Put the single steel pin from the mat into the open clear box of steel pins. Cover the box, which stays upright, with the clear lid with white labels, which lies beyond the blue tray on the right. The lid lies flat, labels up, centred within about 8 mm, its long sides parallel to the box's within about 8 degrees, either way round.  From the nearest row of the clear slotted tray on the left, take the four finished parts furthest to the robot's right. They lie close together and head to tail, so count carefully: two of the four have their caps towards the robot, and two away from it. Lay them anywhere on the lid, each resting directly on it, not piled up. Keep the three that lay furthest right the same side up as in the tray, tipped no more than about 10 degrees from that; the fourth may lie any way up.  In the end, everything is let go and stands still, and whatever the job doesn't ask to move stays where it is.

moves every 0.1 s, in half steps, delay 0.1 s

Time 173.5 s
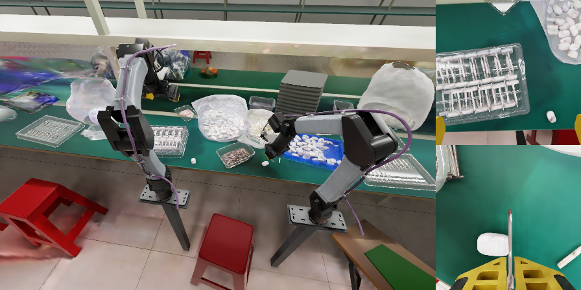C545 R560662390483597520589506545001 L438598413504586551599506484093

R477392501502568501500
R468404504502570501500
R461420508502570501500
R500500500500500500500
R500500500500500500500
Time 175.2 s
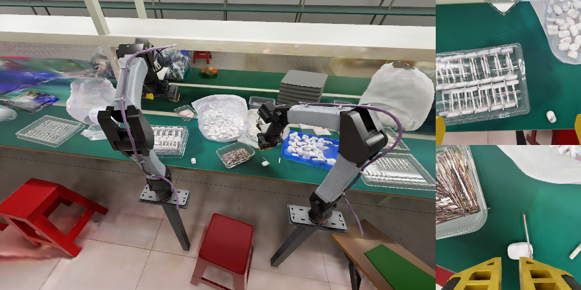C545 R553654394488597521595505531009 L438598413504586551599506484093

R512524507501482496506
R516528505499484496500
R516530505499484496500
R516530505499486496500
R514528506499486496500
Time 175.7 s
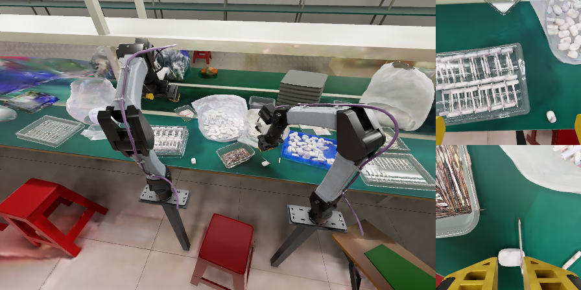C545 R554657395488597520592503540015 L438598413504586551599506484093

R514524504499488496500
R513520500499490498500
R510516499499494498500
R510514497
R508510500
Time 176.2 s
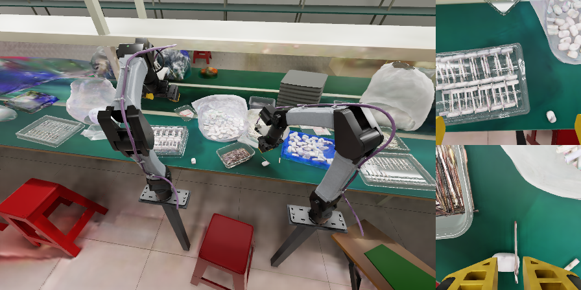C545 R555659396488597520590502544015 L438598413504586551599506484093

R510510497
R508510498
R506508498
hold
hold
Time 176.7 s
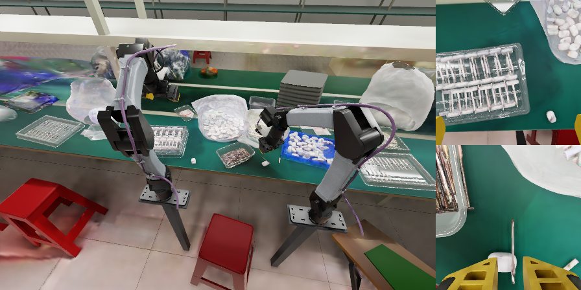C545 R556660396488597519589502545015 L438598413504586551599506484093

hold
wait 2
R505524494496500499500
R508542493493500498500
R508546491493500496500
R505540496
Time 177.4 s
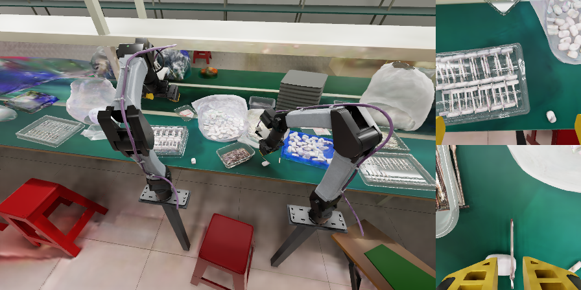C545 R557665395489598517589502545015 L438598413504586551599506484093

R501530502
R499526504502500499500
R499520504
R499516504
R499514504
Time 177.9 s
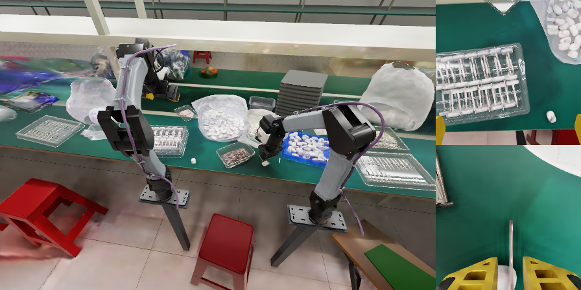C545 R558671394490598514589502545015 L438598413504586551599506484093

R499516504
R499518504
R501518502
R501510502
R501504502
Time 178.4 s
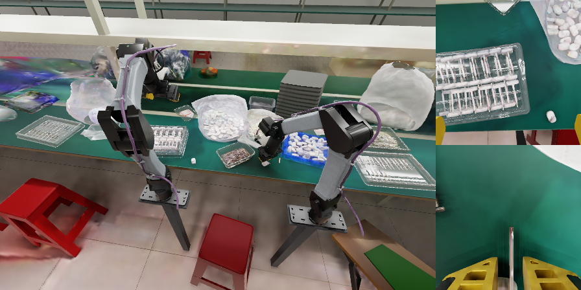C545 R558674394490598515589502545015 L438598413504586551599506484093

R501506502
R501506502
R501506502
R501506502
R501504502
R501504502
R501506502
R501506502
R501506502
R501504502
R501506502
R501506502502500499485
R501506502502500499485
R498506501
R499504498
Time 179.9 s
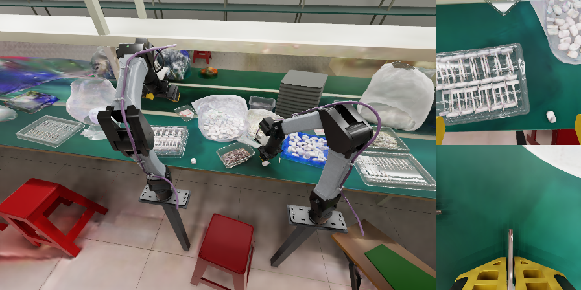C545 R558674394490598516589502545002 L438598413504586551599506484093

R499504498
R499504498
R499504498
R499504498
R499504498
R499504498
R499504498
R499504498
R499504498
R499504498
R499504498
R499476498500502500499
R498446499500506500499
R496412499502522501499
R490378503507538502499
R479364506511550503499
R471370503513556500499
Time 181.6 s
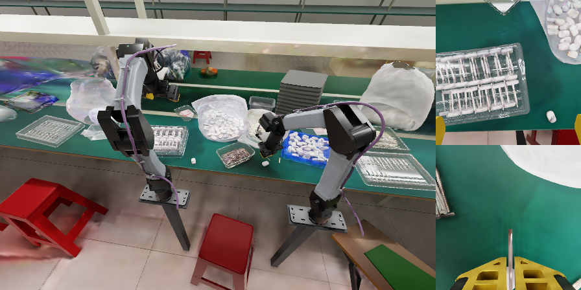C545 R557666396490598517593503537002 L438598413504586551599506484093

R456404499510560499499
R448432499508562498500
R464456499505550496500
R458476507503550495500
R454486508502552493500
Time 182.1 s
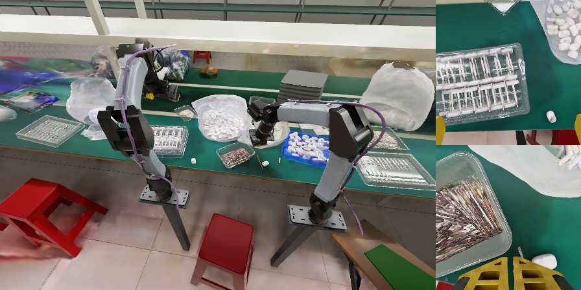C545 R544652398492596526599506511000 L438598413504586551599506484093

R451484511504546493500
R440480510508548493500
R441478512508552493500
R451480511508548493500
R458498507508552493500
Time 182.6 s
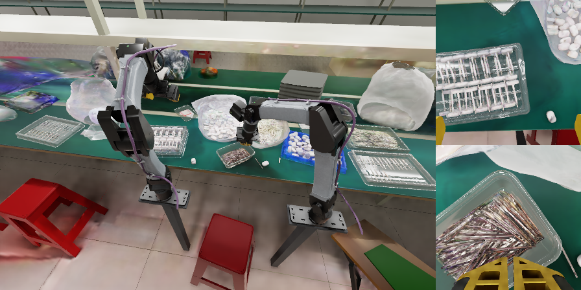C545 R529653401498596528599506488000 L438598413504586551599506484093

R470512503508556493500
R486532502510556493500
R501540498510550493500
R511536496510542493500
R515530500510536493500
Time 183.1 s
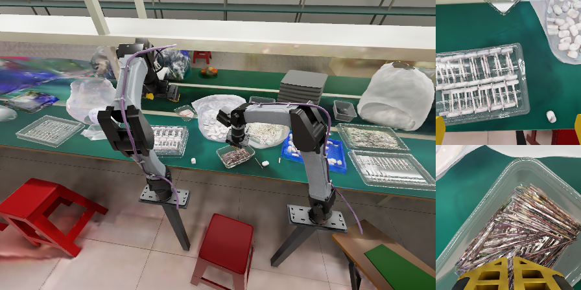C545 R522659402506595529592506462000 L438598413504586551599506484093

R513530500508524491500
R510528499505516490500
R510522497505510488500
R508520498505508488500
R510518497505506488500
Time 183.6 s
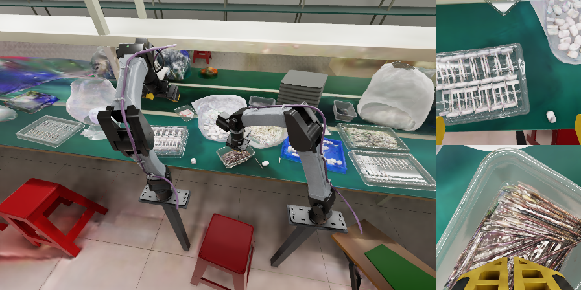C545 R523665401510595528588504452000 L438598413504586551599506484093

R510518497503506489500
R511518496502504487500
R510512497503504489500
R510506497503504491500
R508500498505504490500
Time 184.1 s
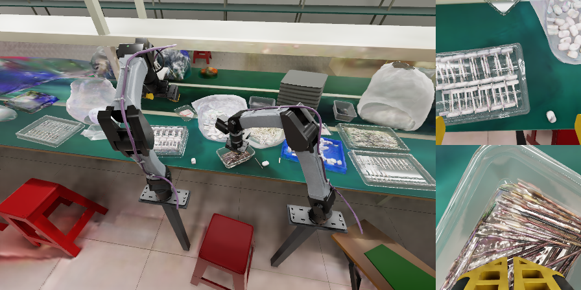C545 R523668401512596527588503452000 L438598413504586551599506484093

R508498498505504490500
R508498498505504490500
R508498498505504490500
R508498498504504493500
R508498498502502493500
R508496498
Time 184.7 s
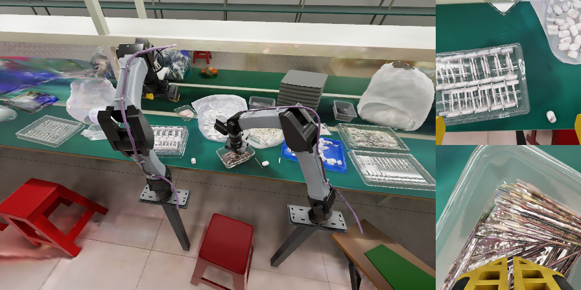C545 R523669401514595529587502451000 L438598413504586551599506484093

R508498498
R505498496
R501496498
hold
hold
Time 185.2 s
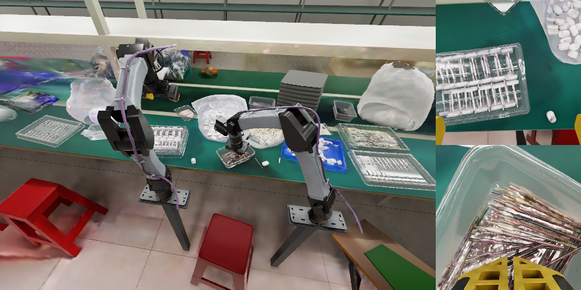C545 R524669401517594529587500450000 L438598413504586551599506484093

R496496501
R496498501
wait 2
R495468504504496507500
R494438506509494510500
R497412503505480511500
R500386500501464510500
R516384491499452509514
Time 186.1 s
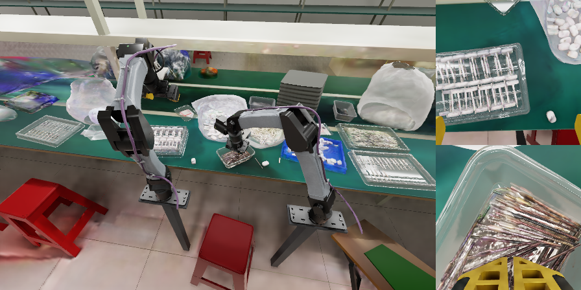C545 R524666401516594529588499453000 L438598413504586551599506484093

R534398481494446508506
R561434469491444505505
R585468457485442500500
R588488454485440500505
R577488459487440506500
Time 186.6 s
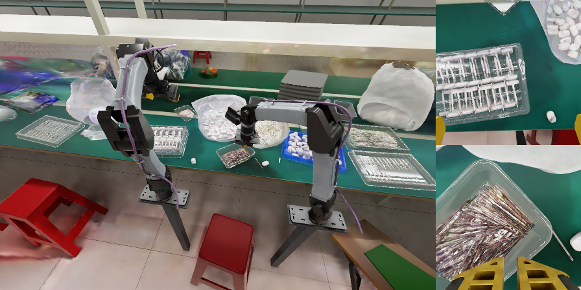C545 R534653396508596527598497481006 L438598413504586551599506484093

R541484477495454512500
R532486482498452513500
R532494482498448515500
R532516482496444514505
R524524490496448514505
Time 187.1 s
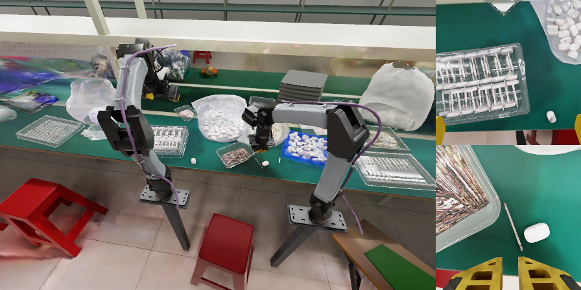C545 R548654389504598518599494508009 L438598413504586551599506484093

R501520502500454515500
R487520506503460516500
R482518510505468517500
R485520511505474515500
R486520510504478513500
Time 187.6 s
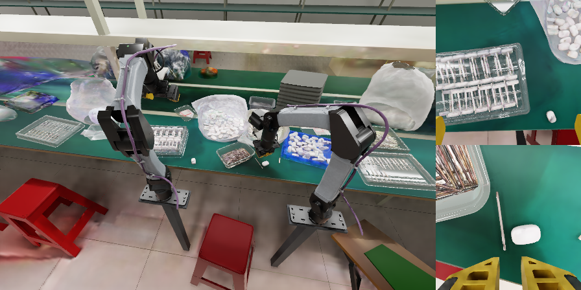C545 R551659387500599513595496530012 L438598413504586551599506484093

R486520510502482514500
R488524508502484512500
R490528507500484513500
R491530505499484511500
R491524505499488511500
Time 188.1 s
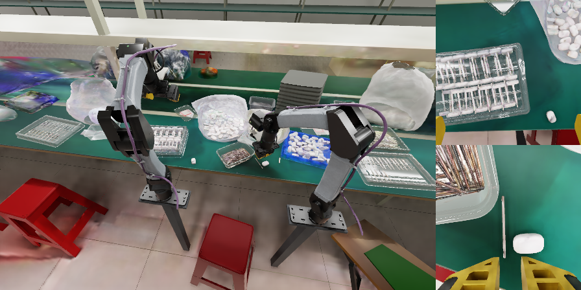C545 R551662388498599513592497538012 L438598413504586551599506484093

R489516505502492512500
R491512505502494512500
R491510505502496512500
R492508502502496512500
R492508502501496510500
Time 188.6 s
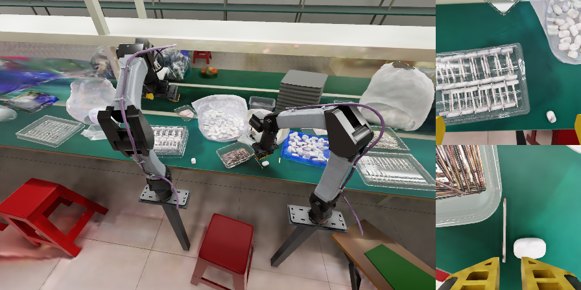C545 R551663388497599512591497541012 L438598413504586551599506484093

R493506504503496510500
R492498507504498507500
R494496506504498505500
R497494503
R498494501
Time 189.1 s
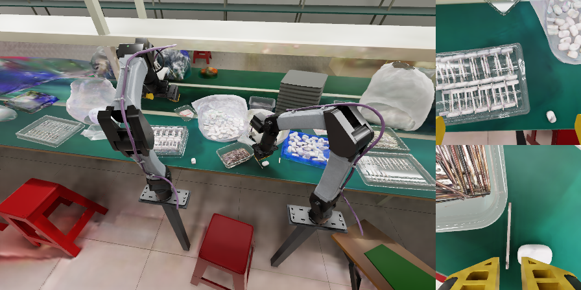C545 R550665389493599512590501543012 L438598413504586551599506484093

R500494500
R502496499
R502496499
R502496499
R502496499
R502496499
R502496499
R502496499
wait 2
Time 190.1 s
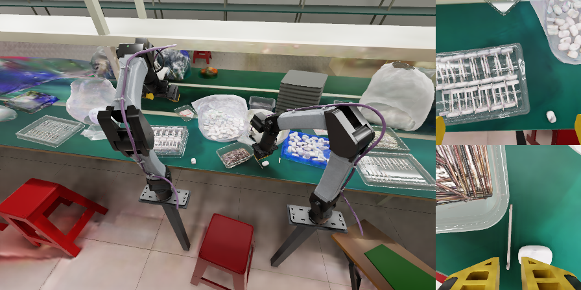C545 R550665389492599513590502543012 L438598413504586551599506484093

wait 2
R501518498500506500500
R502534499500510500500
R500536500500510500500
R494534508502510501500
R490534514502508501500
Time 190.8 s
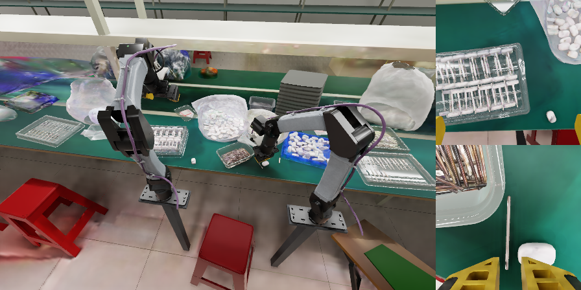C545 R551668387493599512591502542012 L438598413504586551599506484093

R491538511502508501500
R494536508500508500500
R495538506498506499500
R495538506498506499500
R495542506
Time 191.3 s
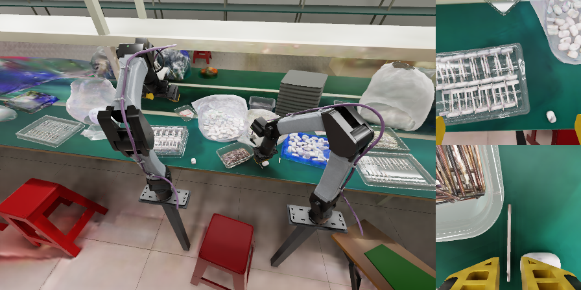C545 R550670388492599514592502540012 L438598413504586551599506484093

R497544503497504497500
R497540503
R497532505
R497526505
R497524503
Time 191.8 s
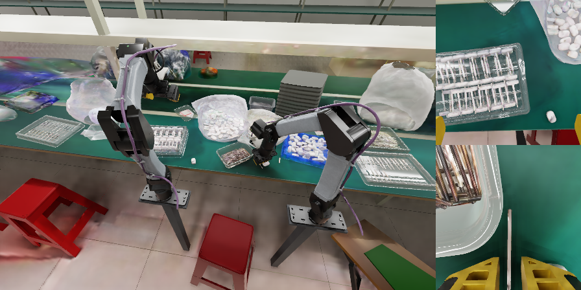C545 R550673388492599514592502540012 L438598413504586551599506484093

R497524503
R499526502
R499520502
R499512502
R499512502
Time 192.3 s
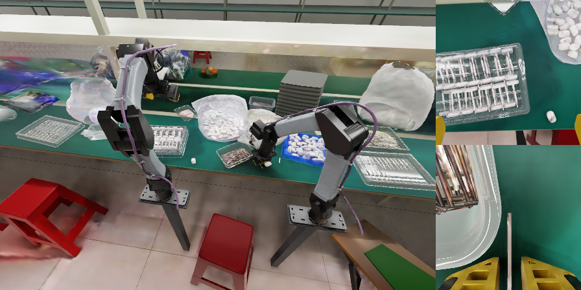C545 R550674388492599513592502539012 L438598413504586551599506484093

R501512502
R501512502
R501512502
R501512502
R501512502
R501512502
R501512502
R499512502
R502508499
R504504499498500499500
R504506499498500499487
R501506498498500499487
R501506496
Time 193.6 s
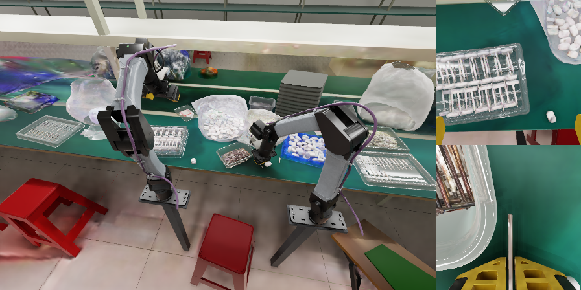C545 R550674389493599513592502538002 L438598413504586551599506484093

R501506496
R501506496
R501506496
R501504496
R501504496
R501504496
R501504496
R501504496
R501504496
R501504496
R501504496
R501504496
R501504496
R501504496
R501504496
R501504496
R499498498499500502499
R498490501501500504499
R497482503504500505499
R495472506506500506499
R495474504506500506499
R495474504506500506499
R495474504506500506499
R495474504506500506499
R495474504506500506499
R495476504506500506499
R497480503506500505499
R498490501
hold
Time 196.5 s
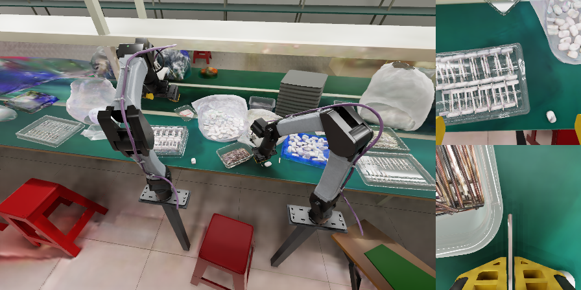C545 R549671389490598517592503538002 L438598413504586551599506484093

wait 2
R504480501500498500499
R507458504
R509436503499496498499
R506420506499494498499
R499414509499490498499
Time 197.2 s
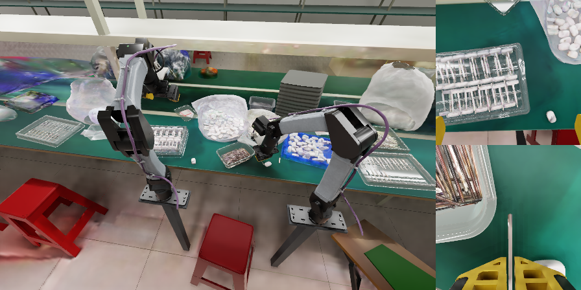C545 R550668389490598517593503537002 L438598413504586551599506484093

R497414505499490498499
R477434507497488497499
R455450512496488495499
R433470521496488495499
R419496521493488492499
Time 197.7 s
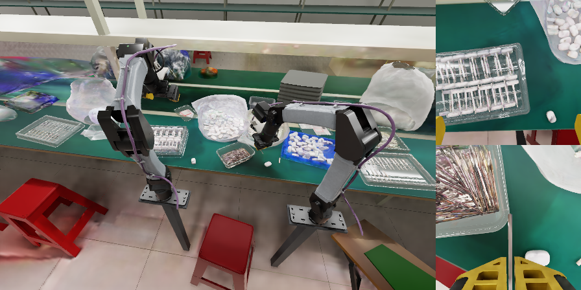C545 R546652394486597520591504541002 L438598413504586551599506484093

R419516521491490490499
R421518522491494490499
R428526524493496492499
R436536522495496491499
R462538512495498491499
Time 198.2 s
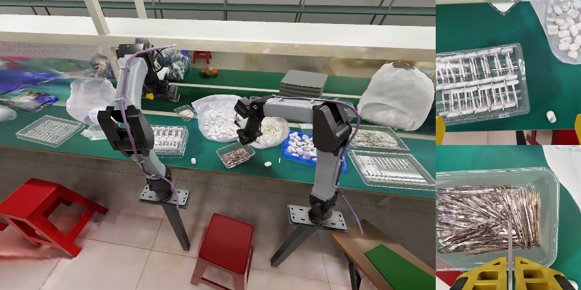C545 R529652399485597518588505547002 L438598413504586551599506484093

R479548506495498491499
R489550505498498492499
R490554507500496492499
R489552505500496492499
R491556505500496492499
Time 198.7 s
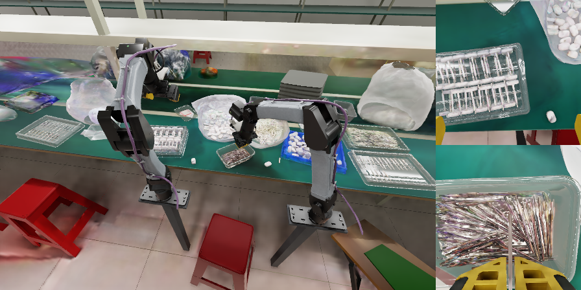C545 R526657400487598515588504548002 L438598413504586551599506484093

R493554504500496494499
R493552504500496494499
R494552506500496494499
R492550507500496494499
R494550506500496494499
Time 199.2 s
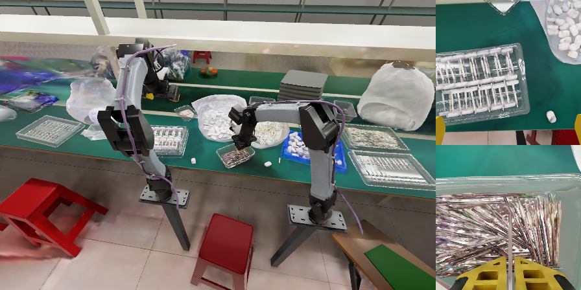C545 R526661400487598515588504548002 L438598413504586551599506484093

R495552504500496494499
R495546504500496494499
R495540504500496494499
R494534506500496494499
R495532504500496494499
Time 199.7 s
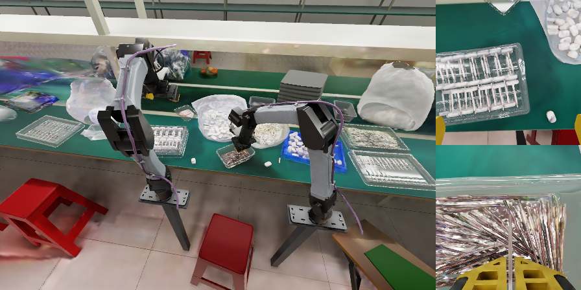C545 R526664400487598515588504548002 L438598413504586551599506484093

R497534503500494492499
R496534501500496492499
R498528501500496492499
R499514502501496496499
R499502504
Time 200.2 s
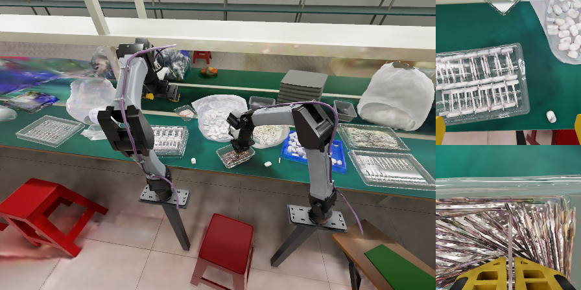C545 R525668400489598514587503549002 L438598413504586551599506484093

R500496506
R501498504
hold
hold
hold
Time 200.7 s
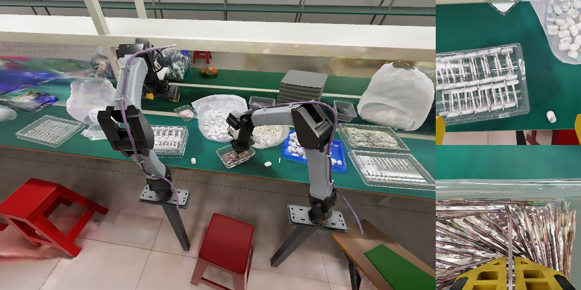C545 R525668400490598514587502550002 L438598413504586551599506484093

R500498500500500500519
R500498500500500500519
R501498502500500500514
hold
hold
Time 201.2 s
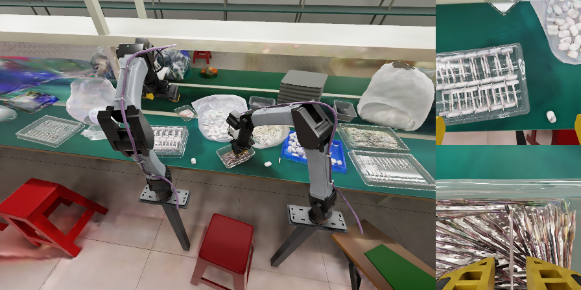C545 R525668400490598514587502550019 L438598413504586551599506484093

hold
R505464496502514499500
R510430491504526499500
R518388484506540500500
R524354476509550501500
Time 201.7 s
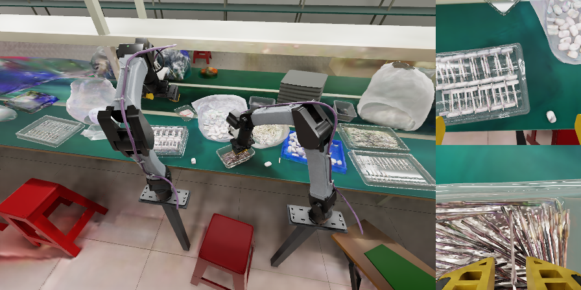C545 R525666401492598516589500546019 L438598413504586551599506484093

R544346478511558501500
R560354484511562501500
R586396492508560498500
R602430500503558497500
R598452505503550495500
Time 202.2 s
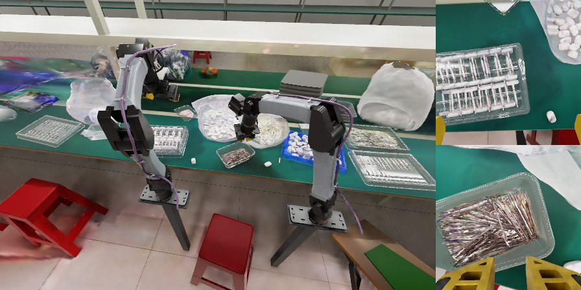C545 R530645401496597524598499519019 L438598413504586551599506484093

R598464512503546497500
R596472512506542498500
R600478513506542498500
R579480505504532499500
R574480511506532500500
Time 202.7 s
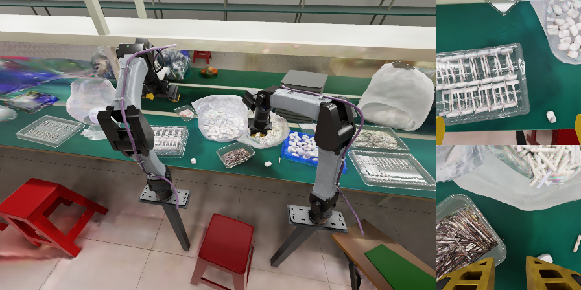C545 R547643407505597526600497493019 L438598413504586551599506484093

R577482512506532500500
R591482516508536500500
R574480511508530500500
R573478513511530501500
R572478517513532500500
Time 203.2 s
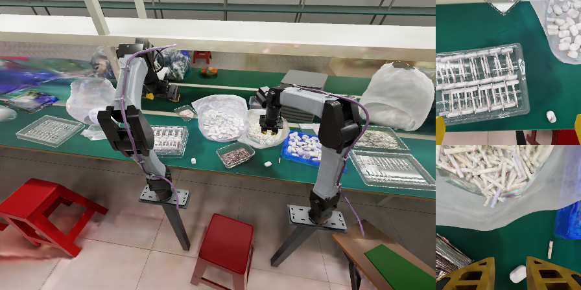C545 R561644411511596524597495475019 L438598413504586551599506484093

R582480523513536502500
R569478519513530502500
R569480519513532500500
R569482521513532500500
R582484527513536500500
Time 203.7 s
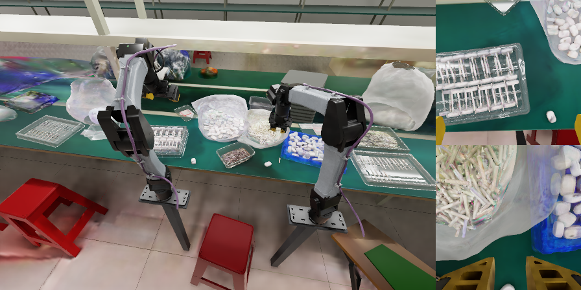C545 R573644416516596524591495460019 L438598413504586551599506484093

R565484522513530500500
R566486526512532498500
R568488531512532498500
R579492539513538500500
R565492534510532499500
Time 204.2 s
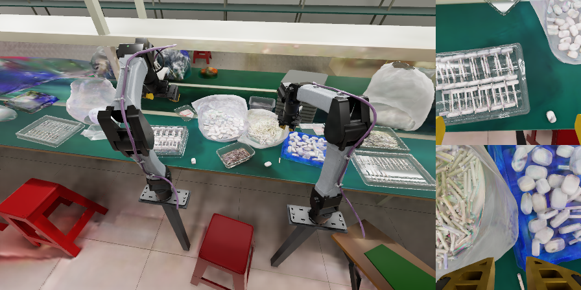C545 R586644419520595524583496445019 L438598413504586551599506484093

R565494534510532499500
R566492536512532498500
R577492541512536498500
R564492532510530499500
R567494534510532497500
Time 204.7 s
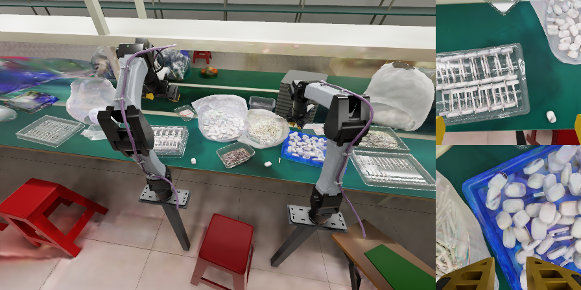C545 R600644426525594523572498430019 L438598413504586551599506484093

R569494533510534497500
R579494539510538497500
R566496524508530498500
R569496519506532498500
R571496520506534498500
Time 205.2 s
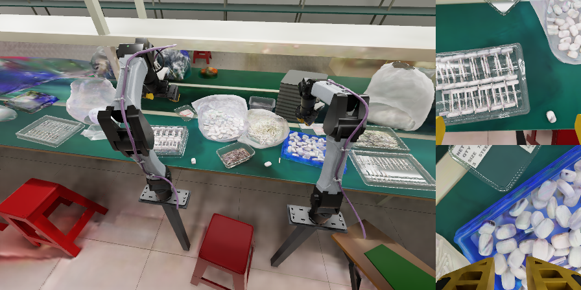C545 R612645433530593523560501420019 L438598413504586551599506484093

R582496529506538498500
R565502514501532498500
R567510507499532498500
R567514507498534499500
R574514515499538498500
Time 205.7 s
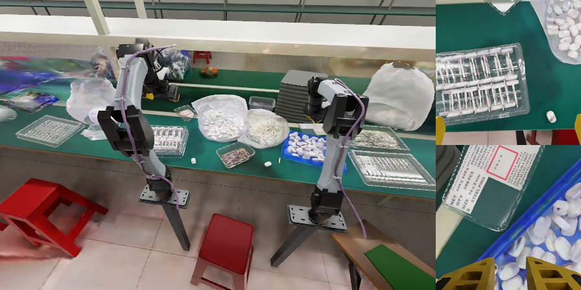C545 R626646440534591522544505410019 L438598413504586551599506484093

R577532512499542498500
R575546500498544499500
R566552496498542499500
R544536493498532499500
R534530494499528498500
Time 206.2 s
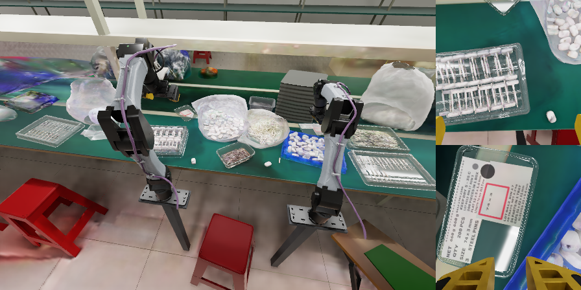C545 R639653446539591517524507403019 L438598413504586551599506484093

R529524493501526498500
R530524495501526498500
R531528493499524498500
R530526495499522498500
R525520492499518498500
